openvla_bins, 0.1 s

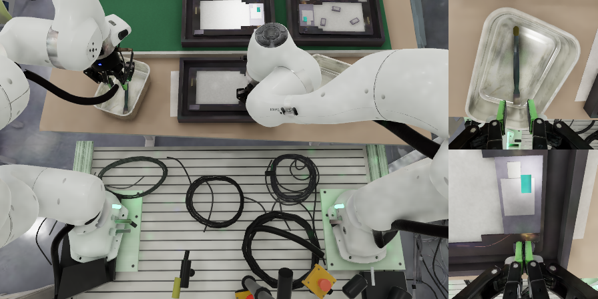R 100 -133 1027, 0 31 95, 100 0 0, 1. L -308 -185 989, 1 41 91, 100 -4 1, 27. Camera 973, 0 -31 -95

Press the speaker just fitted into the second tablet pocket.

129 126 123 128 128 128 0 128 128 128 128 128 128 84
